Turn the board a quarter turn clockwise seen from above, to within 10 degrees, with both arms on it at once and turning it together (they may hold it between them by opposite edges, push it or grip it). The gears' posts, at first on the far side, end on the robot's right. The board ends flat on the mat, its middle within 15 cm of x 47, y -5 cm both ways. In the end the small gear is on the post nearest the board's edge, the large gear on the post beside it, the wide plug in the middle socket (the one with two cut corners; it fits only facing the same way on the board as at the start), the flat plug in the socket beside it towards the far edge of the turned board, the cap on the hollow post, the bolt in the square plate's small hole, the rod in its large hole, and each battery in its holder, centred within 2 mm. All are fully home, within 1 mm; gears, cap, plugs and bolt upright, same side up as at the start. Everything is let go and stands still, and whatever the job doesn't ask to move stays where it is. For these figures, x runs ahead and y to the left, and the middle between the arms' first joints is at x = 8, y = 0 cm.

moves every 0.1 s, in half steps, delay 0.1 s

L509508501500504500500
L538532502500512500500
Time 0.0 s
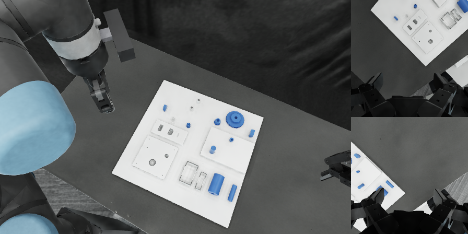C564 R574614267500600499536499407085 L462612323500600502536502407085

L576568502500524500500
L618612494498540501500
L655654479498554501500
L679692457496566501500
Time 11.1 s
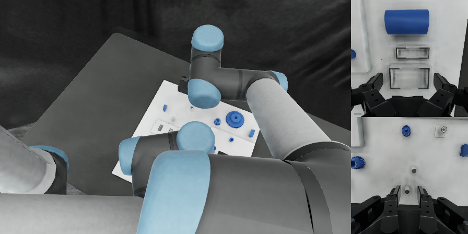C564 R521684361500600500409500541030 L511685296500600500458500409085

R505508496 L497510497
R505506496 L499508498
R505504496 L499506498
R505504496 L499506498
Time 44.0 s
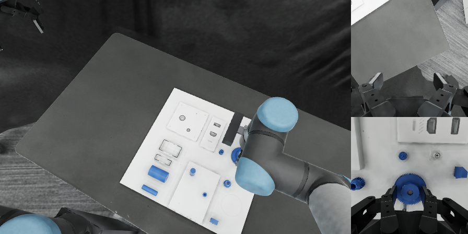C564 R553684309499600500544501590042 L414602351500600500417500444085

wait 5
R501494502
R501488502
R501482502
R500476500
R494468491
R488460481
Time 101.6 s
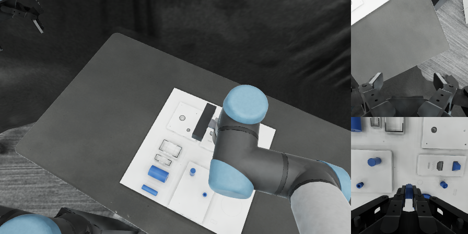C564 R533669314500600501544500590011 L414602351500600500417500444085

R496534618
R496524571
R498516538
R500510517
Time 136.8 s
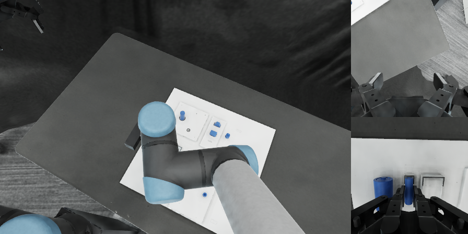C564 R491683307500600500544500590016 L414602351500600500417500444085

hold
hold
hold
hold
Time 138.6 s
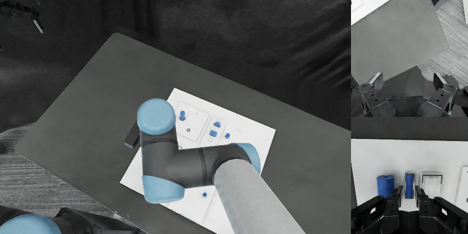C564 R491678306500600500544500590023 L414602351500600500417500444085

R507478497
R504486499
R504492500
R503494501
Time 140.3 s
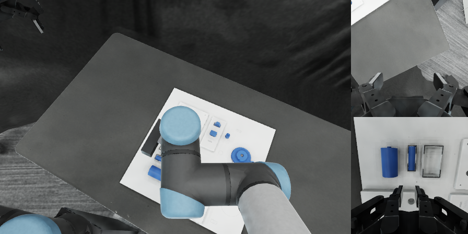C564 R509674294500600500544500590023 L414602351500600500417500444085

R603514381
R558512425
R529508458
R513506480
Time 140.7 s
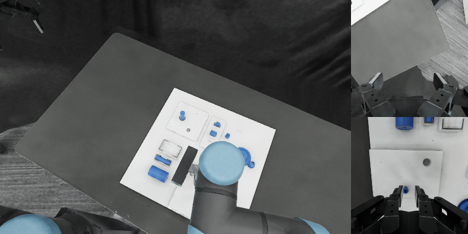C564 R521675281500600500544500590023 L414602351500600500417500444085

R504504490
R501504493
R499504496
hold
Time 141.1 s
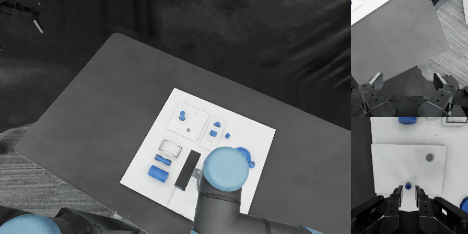C564 R522675280500600500544500590023 L414602351500600500417500444085

hold
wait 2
R498512501
R498536501
R498548501
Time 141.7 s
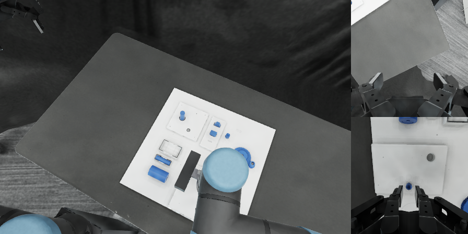C564 R522676280500600500544500590023 L414602351500600500417500444085

R499542498
R499532498
R499518498
R499510498
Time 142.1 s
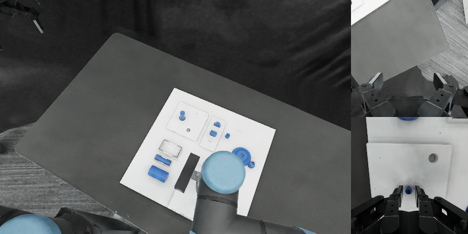C564 R522681280500600500544500590023 L414602351500600500417500444085

R500504500
hold
hold
hold
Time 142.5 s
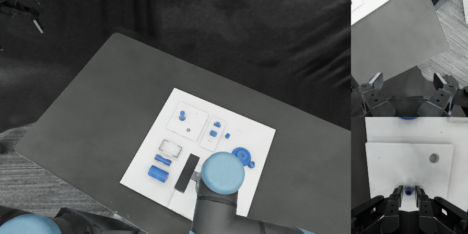C564 R522682280500600500544500590023 L414602351500600500417500444085

hold
R500500500500500500478
R500500500500500500478
R500500500500500500478
hold
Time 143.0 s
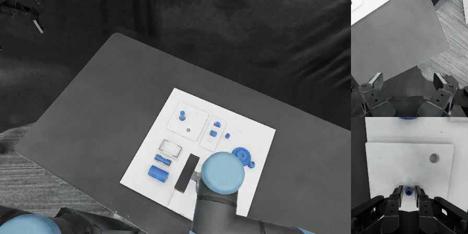C564 R522682280500600500544500590011 L414602351500600500417500444085

R500494500500500500489
R500488500500500500489
R500476500500500500489
R500468500
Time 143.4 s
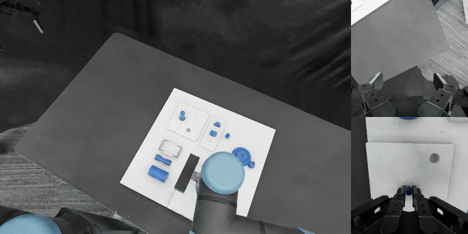C564 R522681279500600500544500590011 L414602351500600500417500444085

R497460510
R495456519
R495464519
R496474517
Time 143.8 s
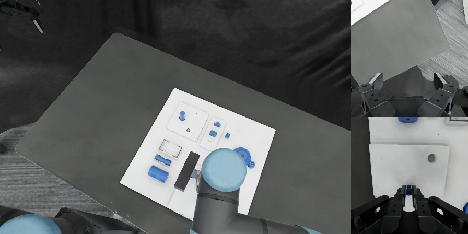C564 R522677280500600500544500590011 L414602351500600500417500444085

R498484512
R500490506
R500494504
R500494504
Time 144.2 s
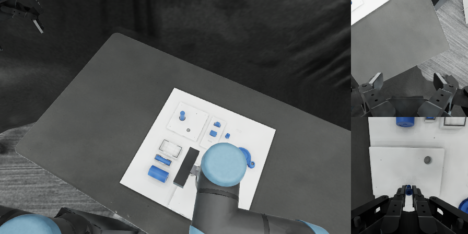C564 R521675282500600500544500590011 L414602351500600500417500444085

R500496504
hold
hold
hold
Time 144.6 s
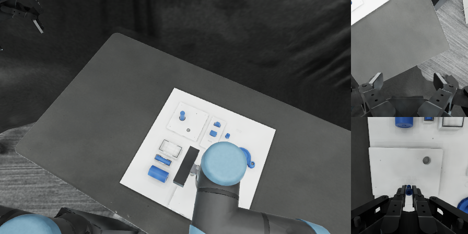C564 R521675282500600500544500590011 L414602351500600500417500444085

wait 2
R501498513
R499492550
R492484604
R483482662
R470486710
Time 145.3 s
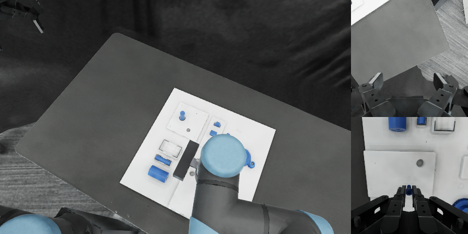C564 R521673290500600501544500590011 L414602351500600500417500444085

R456496740
R447510743
R442520721
R449524673
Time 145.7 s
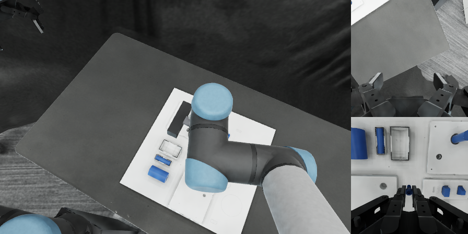C564 R516672318500600501544500590011 L414602351500600500417500444085

R464522614
R477516565
R487512533
R495508515
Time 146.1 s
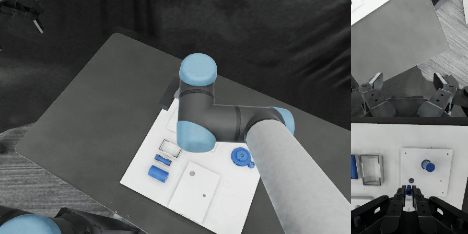C564 R512674331500600501544500590011 L414602351500600500417500444085

R498506505
R499506503
R500504500
hold
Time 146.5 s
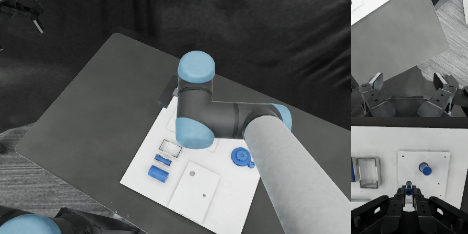C564 R512674333500600500544500590011 L414602351500600500417500444085

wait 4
R501506497
R501518497
R500524496
R501522497
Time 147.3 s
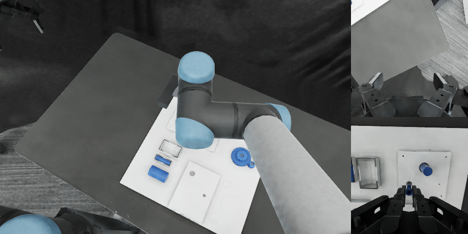C564 R511676332500600500544500590011 L414602351500600500417500444085

R501518497
R501512497
R501506497
R501504497
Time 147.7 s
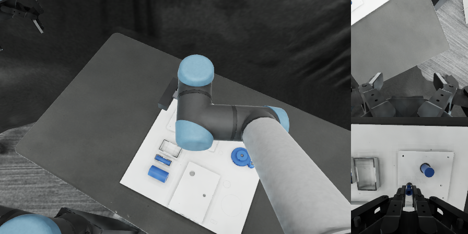C564 R511677332500600500544500590011 L414602351500600500417500444085

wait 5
R501502502
R501504502
R501506502
R501506502
R501508502
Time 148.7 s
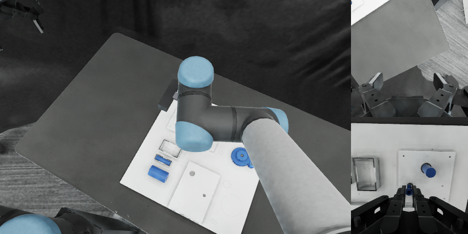C564 R511678332500600500544500590011 L414602351500600500417500444085

R500508500
R500508500
R500508500
R500508500
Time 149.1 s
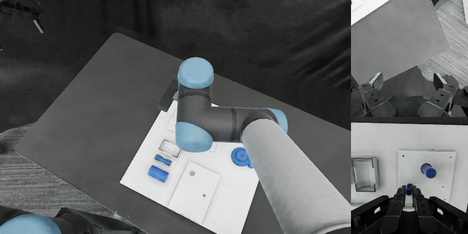C564 R511679332500600500544500590011 L414602351500600500417500444085

R500508500
R500508500
R501510497
R499510498
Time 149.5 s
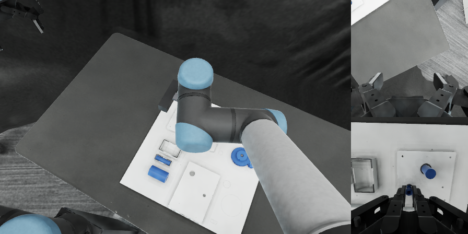C564 R512680332500600501544500590011 L414602351500600500417500444085

R499510498
R499508498
R499506498
R499506498
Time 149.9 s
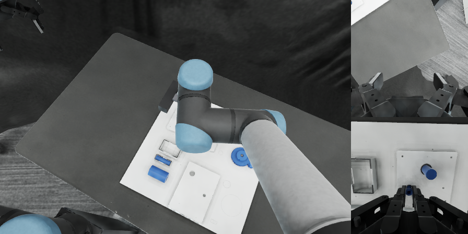C564 R512681332500600500544500590011 L414602351500600500417500444085

R499506498
R499506498
R499506498
R499506498
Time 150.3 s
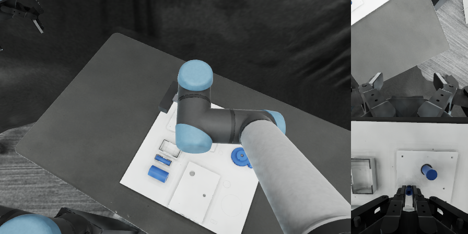C564 R512681332500600500544500590011 L414602351500600500417500444085

R499506498
R499506498
R499504498
R499504498
R499504498
R499504498
R499504498
R499504498
R499504498
R499504498
R499504498499500498533
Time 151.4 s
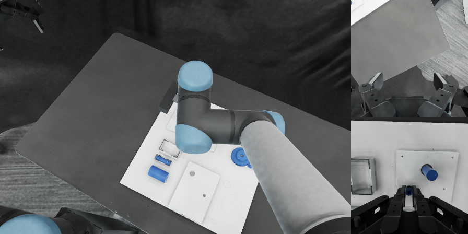C564 R512682332500600501544500590011 L414602351500600500417500444085

R499504498499500498533
R501504497500500500533
R501504497500500500533
R499502498500500500524
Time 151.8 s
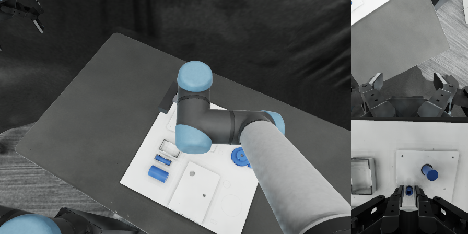C564 R512682332500600500544500590035 L414602351500600500417500444085

R500500500500500500510
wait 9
R500494500
R500488500
R500478500
R500470500
